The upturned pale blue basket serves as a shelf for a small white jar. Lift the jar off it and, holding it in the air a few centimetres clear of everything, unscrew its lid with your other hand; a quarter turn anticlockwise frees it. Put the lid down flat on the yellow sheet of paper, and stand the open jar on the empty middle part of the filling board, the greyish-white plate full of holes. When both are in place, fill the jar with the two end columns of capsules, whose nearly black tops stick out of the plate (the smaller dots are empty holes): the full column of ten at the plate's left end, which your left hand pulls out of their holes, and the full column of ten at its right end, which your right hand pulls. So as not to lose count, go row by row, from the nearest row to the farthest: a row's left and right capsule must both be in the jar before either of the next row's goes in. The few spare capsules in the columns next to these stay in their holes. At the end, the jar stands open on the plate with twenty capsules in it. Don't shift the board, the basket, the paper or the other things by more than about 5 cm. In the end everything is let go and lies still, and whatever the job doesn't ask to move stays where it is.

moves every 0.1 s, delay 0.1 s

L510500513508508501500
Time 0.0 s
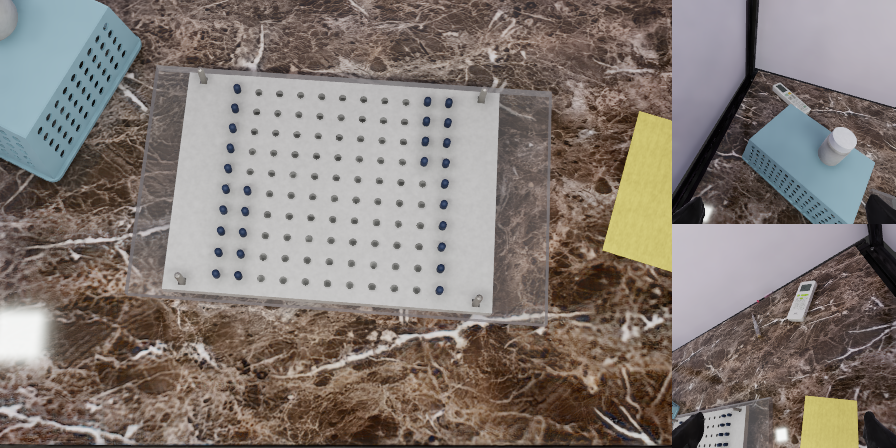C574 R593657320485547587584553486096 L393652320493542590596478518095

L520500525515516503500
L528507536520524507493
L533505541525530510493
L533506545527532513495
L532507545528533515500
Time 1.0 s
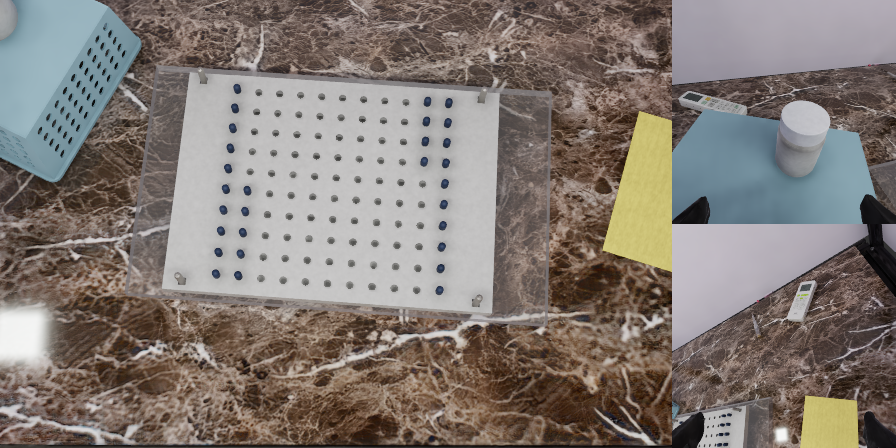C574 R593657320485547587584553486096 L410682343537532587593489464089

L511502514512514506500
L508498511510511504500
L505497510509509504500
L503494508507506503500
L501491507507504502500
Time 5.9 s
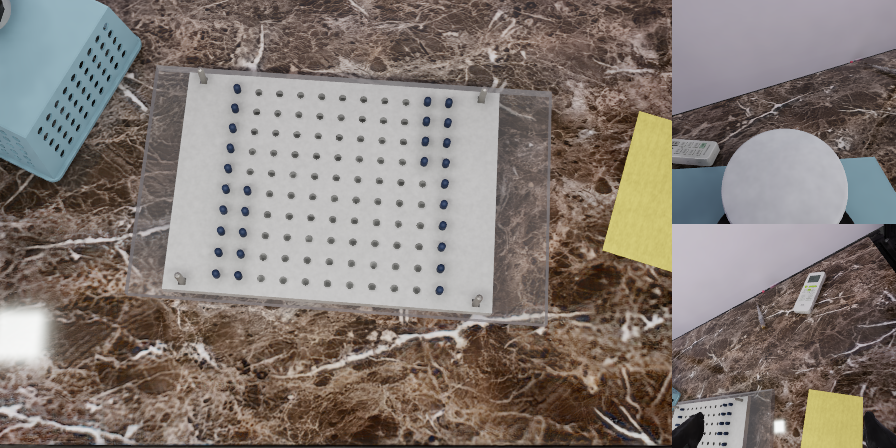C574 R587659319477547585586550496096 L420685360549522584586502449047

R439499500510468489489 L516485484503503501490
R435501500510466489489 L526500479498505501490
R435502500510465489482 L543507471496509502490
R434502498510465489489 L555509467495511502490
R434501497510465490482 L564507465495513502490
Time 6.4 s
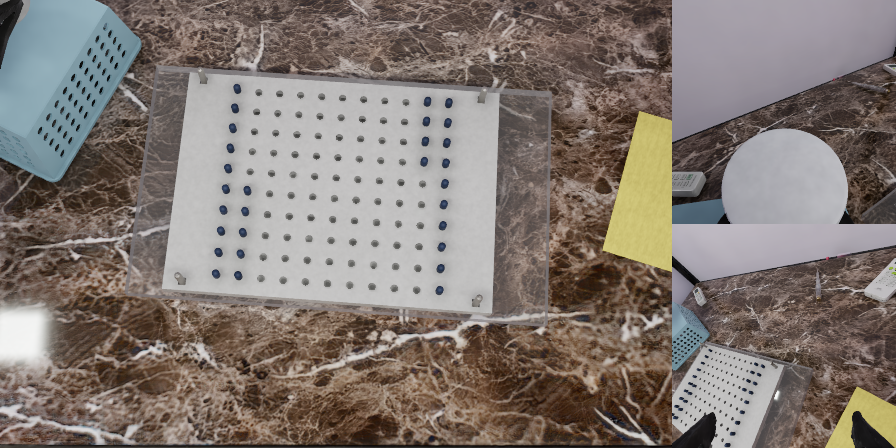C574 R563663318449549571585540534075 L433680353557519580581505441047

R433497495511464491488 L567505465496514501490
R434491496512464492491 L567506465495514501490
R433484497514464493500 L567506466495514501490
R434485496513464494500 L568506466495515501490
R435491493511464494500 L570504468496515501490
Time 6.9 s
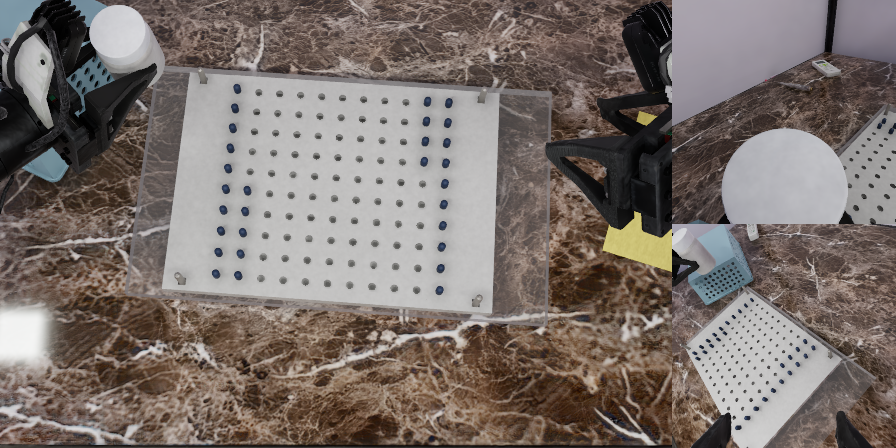C574 R538669316431557544567529568063 L463680338575522562563504423047

R442494492510467494500 L568505469496515501490
R447495491509469495500 L565507467495514502490
R455496490508473496500 L554507470496512502490
R461497490506476496500 L546506473496511502490
R467498490505479497500 L534506480497508502490
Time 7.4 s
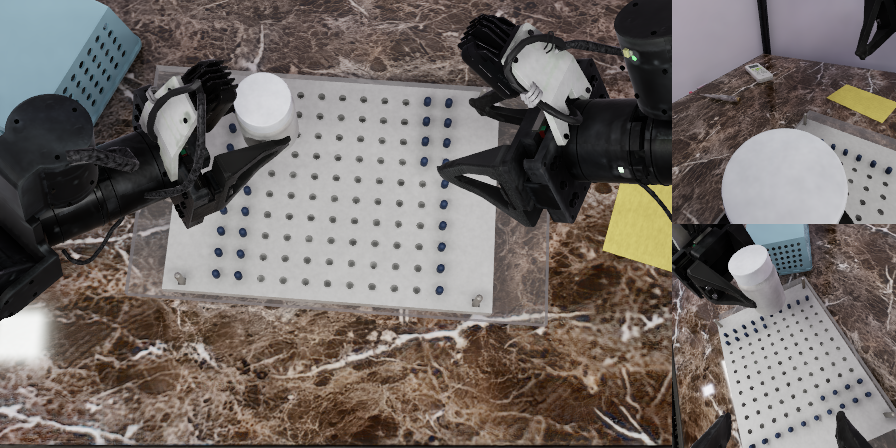C574 R519671315424561522542520589063 L489681323587524543544501410047

R471498490505481497500 L528507483497507502490
R476498491504484498500 L522506486497505502490
R480498491503486499500 L518506487497504502490
R485497493503489500500 L512505491498503501490
R489496493502492500500 L508504493
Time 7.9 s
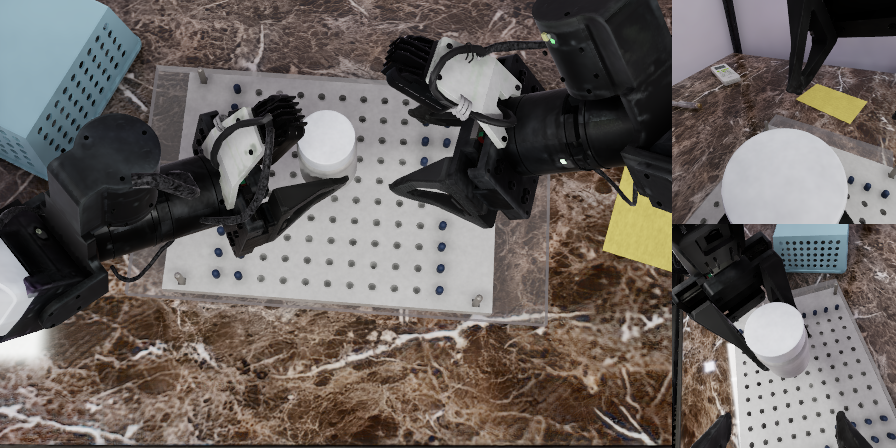C574 R511673314424563512529516594063 L498683317590526536537500407047

R492494494502494501500 L504503497
R493492495502495501500 L502501499
R494492497501495501500
R495492497501496502500
R495492497501496502500
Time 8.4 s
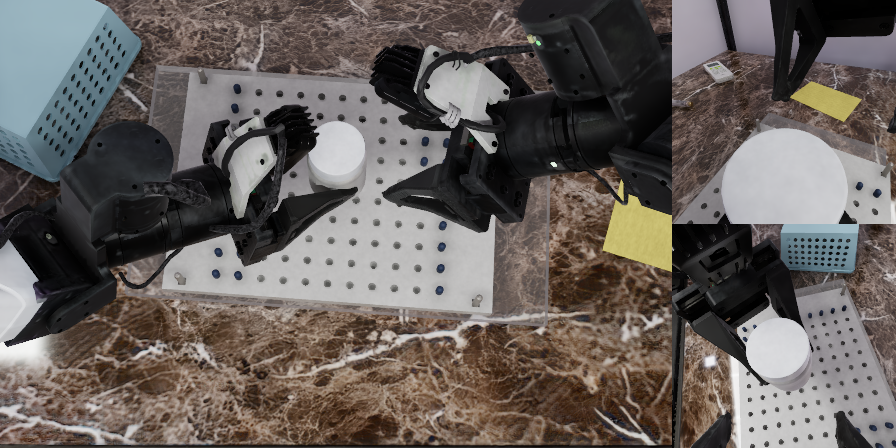C574 R510674313424564510526515595062 L500684316590527534536499407047

R496493497501496502500
R496493497501497501500
R497494498
R498497498
hold
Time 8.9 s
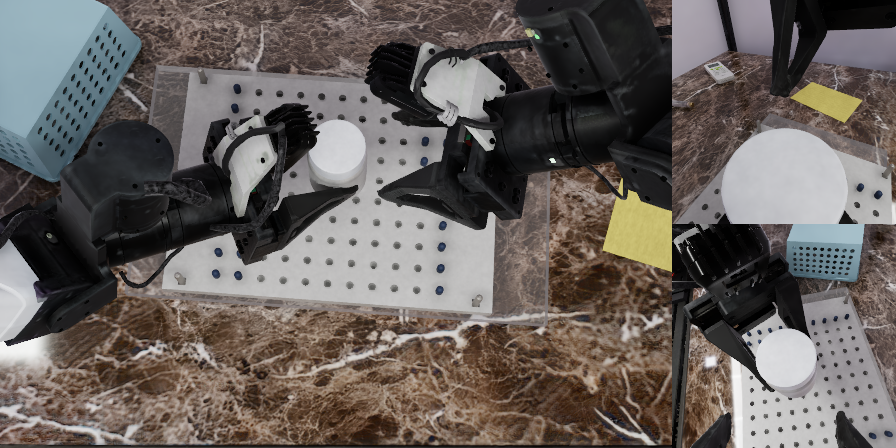C574 R508671312423563509523514596062 L500684316590527535536499407047

R500502500
hold
hold
hold
hold
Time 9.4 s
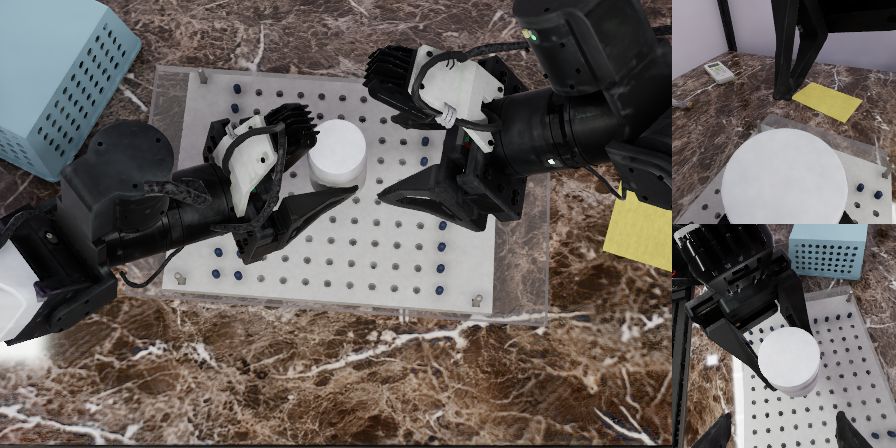C574 R508672312423563508522515596062 L500684316590527535536499407047

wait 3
R496499511505506501500
R491498522510511502500
R484499524512515501500
R479502522512517501500
R479508514508515499500
R480510508506513499500
R487509505503510499500
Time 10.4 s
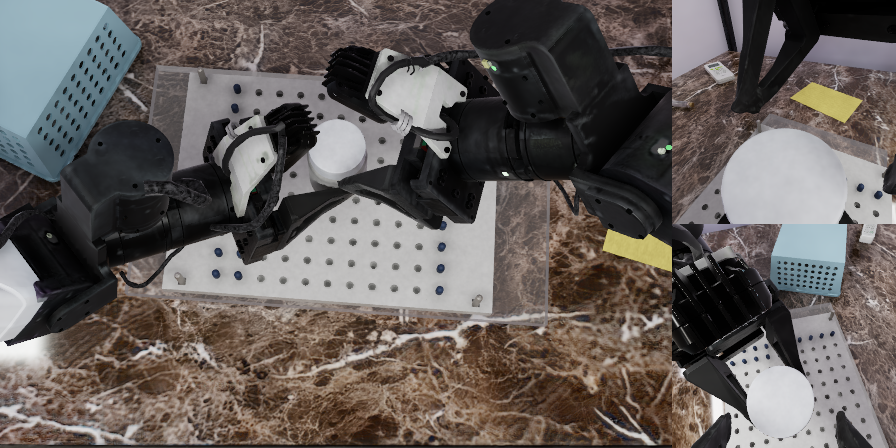C574 R500672315425562522531503595062 L500684316590527535536499407047

R491506504502508500500
R497503506502507501500
R499501508502506501500
R501501508501505501500
R501502507501505501500
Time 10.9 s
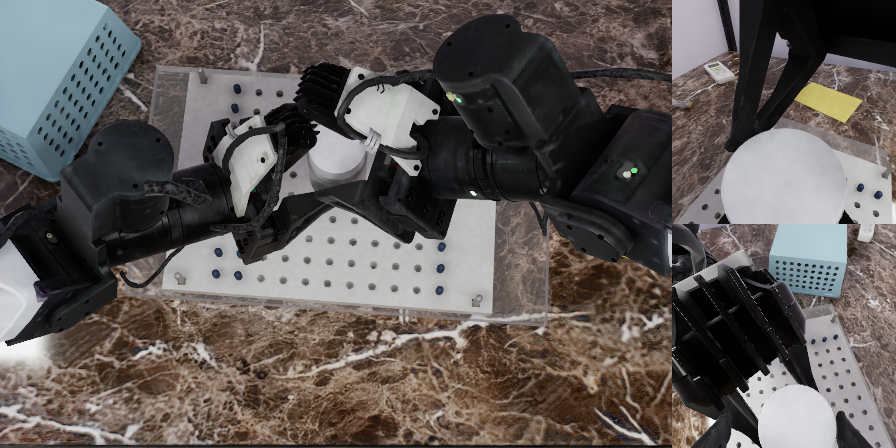C574 R497673314426563525533502594062 L500684316590527535536499407047

R501502507501505501500
R501502507501505501500
R501503506500504501465
R502504503500503500465
R502505501499501499478
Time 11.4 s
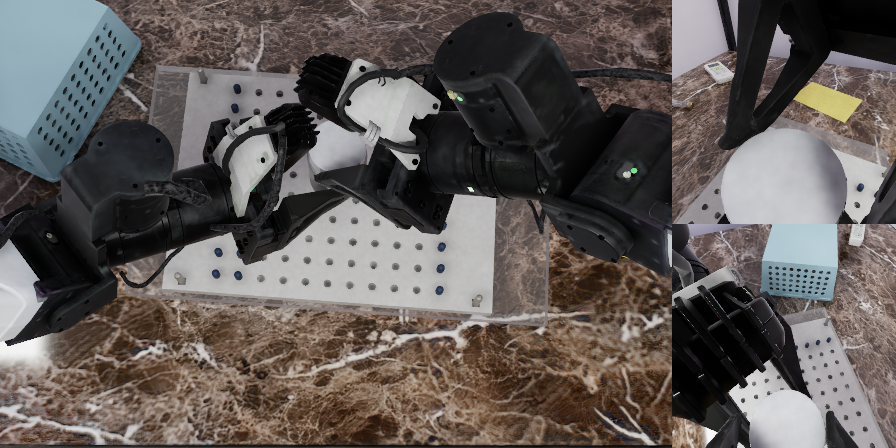C574 R497673316426561529537500593043 L500684316590527534536499407047

R501505499499500500485
R501504499499500500485
R501504499499500499485
R501502498499499499490 L501497499500501500490
R501501497 L501496498500502499490
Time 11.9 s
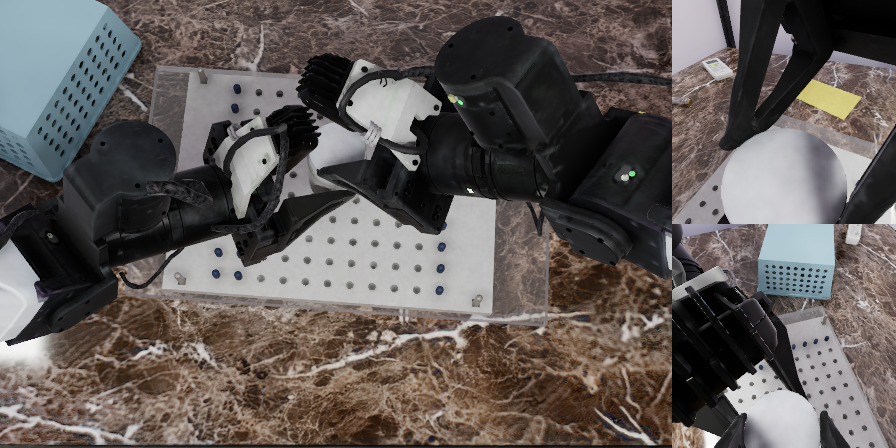C574 R497673316426561529537501593043 L500685316590528534536499407047

R499501492498494499490 L504496492500508499490
R497501488497489499490 L507497486499513499490
R497501484496481499490 L509497481499521500490
R496499481496474499490 L511496478498529499490
R497497481497467499490 L509494480499534499490
R498495481498463500490 L506493480499538498490
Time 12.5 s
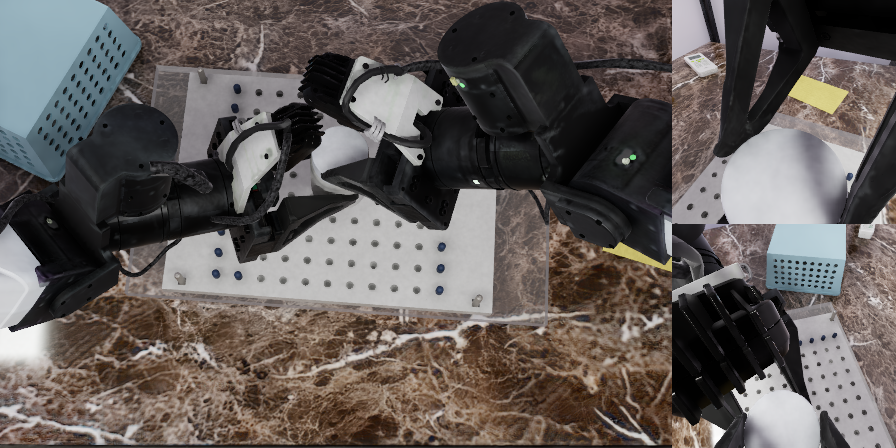C574 R498675316425563519528505596043 L501686315593531521524495403047

R499494479498460501490 L503494480498539498490
R500494476497459501490 L500495479497539498490
R502493474497458501490 L497495477494539499490
R503492473496459502490 L494496477492538499490
R504492475497460503490 L493495479493535499490
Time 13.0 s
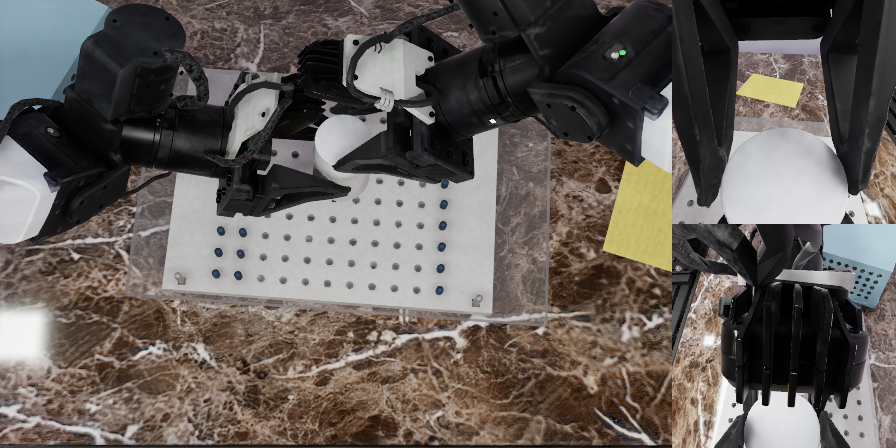C574 R498674317424565495498506600043 L501685316594531489492491401047

R503493477498461504490 L491494481494533498490
R500496482500466506490 L493495486499528496490
R498498487501471507490 L495494491504524493490
R498500487500478507490 L496496491504517492490
R497500487499484506490 L497495490503512492490
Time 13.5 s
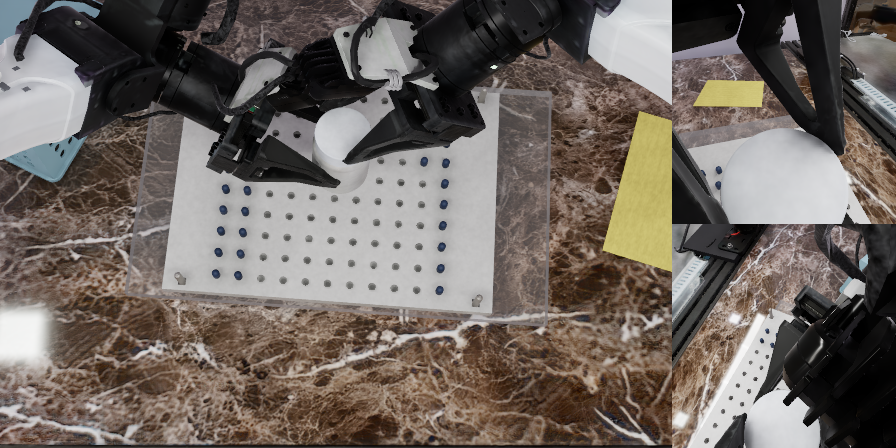C574 R498674318430565470464504593043 L501686317586532461461494408047

R498496486499489506490 L497492489501509493490
R498491488499492505490 L499489490499507493490
R499486488499493505490 L499489491498506493490
R500482488500494505490 L499491491496506494490
R500479488500495505490 L499493491496506494490
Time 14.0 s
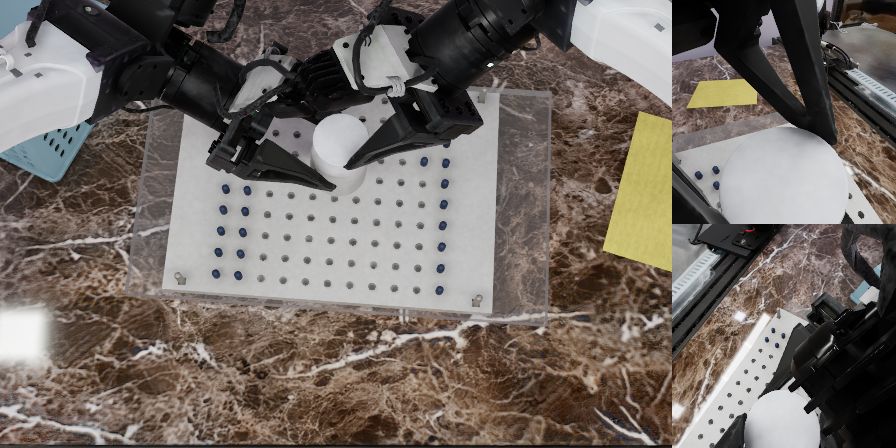C574 R498675317430563467458501591043 L500687317586532459458497409047

R500476488500495506490 L499496491495505495490
R500476488500495506490 L499495491495505496490
R500476488500495506490 L499496491495504496490
R500476488500495506490 L499495491495504496490
R500476488500495506490 L498495492495504497490
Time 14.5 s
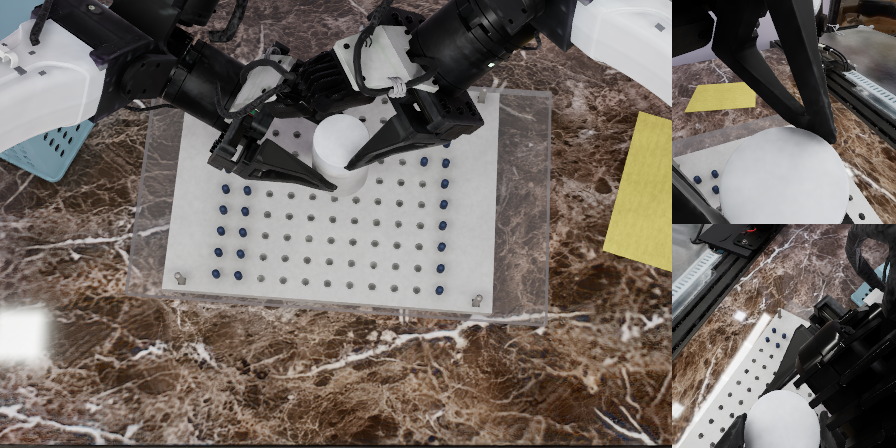C574 R498675317430563467458501591043 L500687317585531458456498410047

R500476488500495506490 L498495492496504497490
R500477489500496505490 L498496492496504497490
R500481489500497505490 L498498493496503498490
R500485491499498503490 L498500494496502499490
R500491493 L498501496497501500490
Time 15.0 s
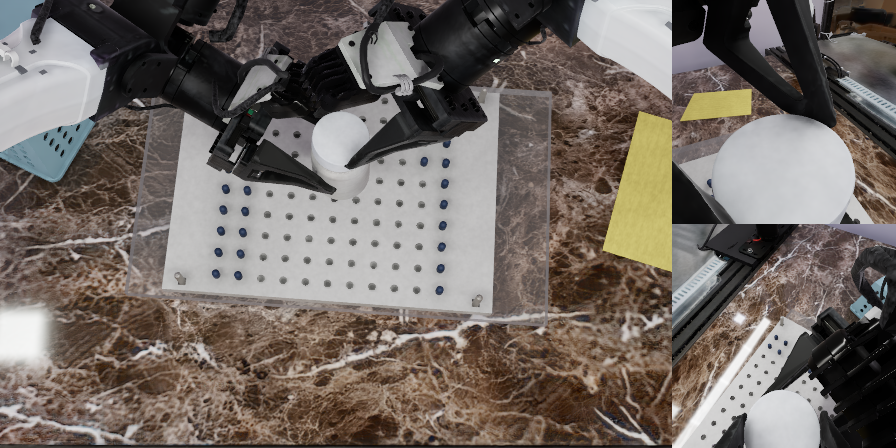C574 R498669315428560465455498589043 L500685315585527455454498411047

R501500497 L499501497
R502506504 L499502498
R502507507 L499502498
R502507507 L499502499
R501506506
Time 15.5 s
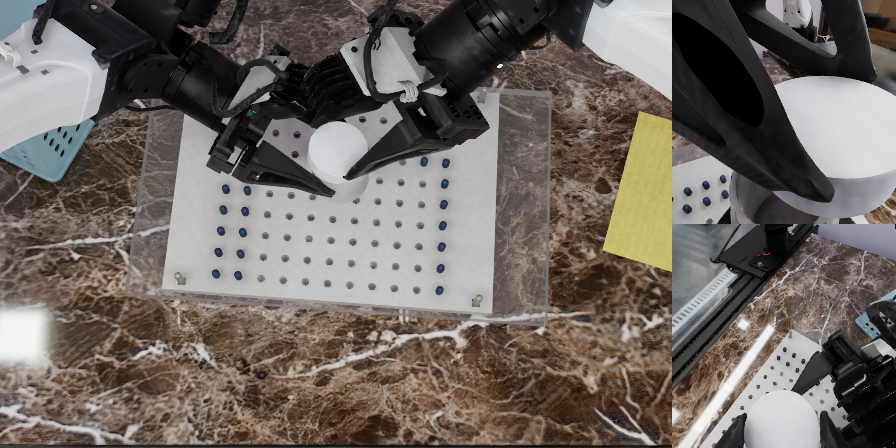C574 R497667313428559463453499588043 L500685315585526454453496412047

R501506505
R500506504
R500506504
R500506504
R500506504
R500505503
R500504503
R499504502
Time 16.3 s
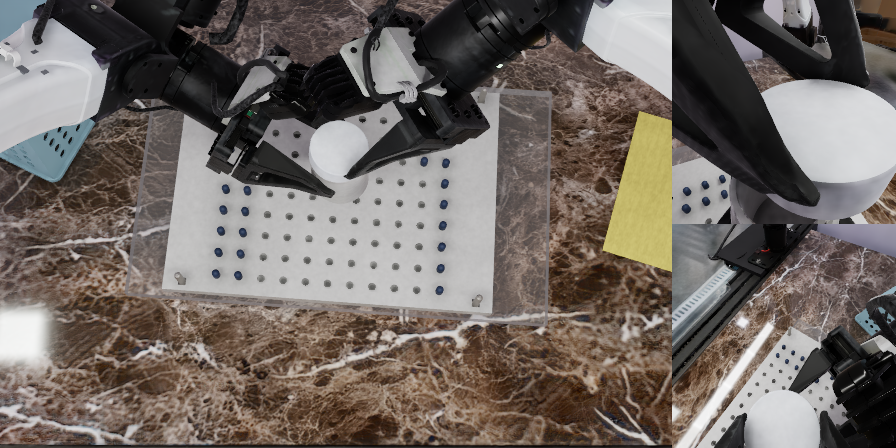C574 R498668313429560463454499589043 L500685315585526454453496412047

R499503502
R499503502
R500502501
hold
hold
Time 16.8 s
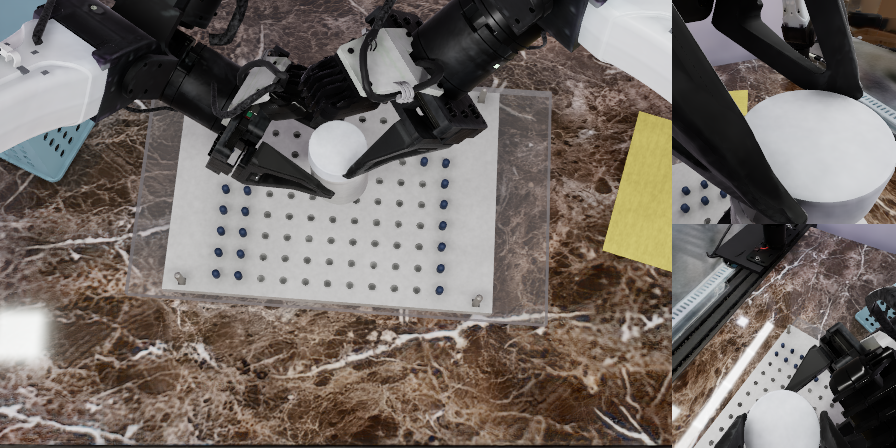C574 R497669314429560463454499589043 L500685315585526454453496412047

hold
R506505501502503502490
R512512502504507503490
R529510500504513502490 L501500502502500499490
R542501498504518501490 L504494506507500495490
R553494501503523500490 L508487513514495490490
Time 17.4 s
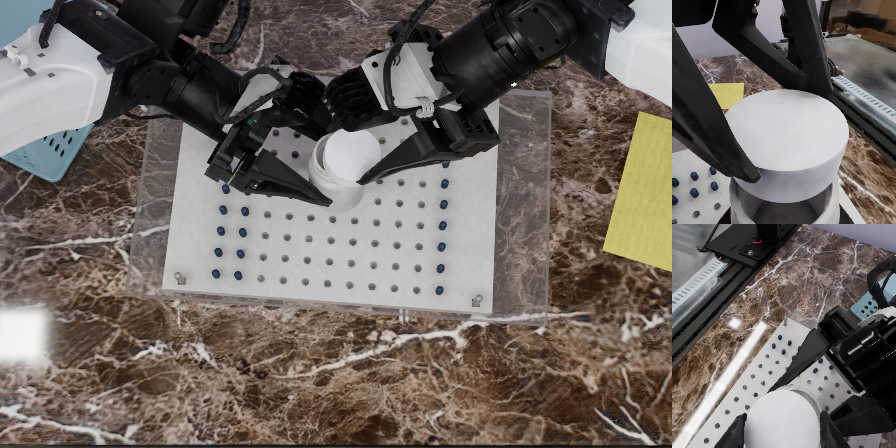C574 R504673312425559470461496592043 L500689314584528453454492412047

R559493507504526500490 L511485519521491485490
R559491510504527501490 L506485518515480488490
R557489511505527502490 L502478520510471491490
R556488510505527503490 L500471522505463493490
R556491509504526503490 L501467527503458493490
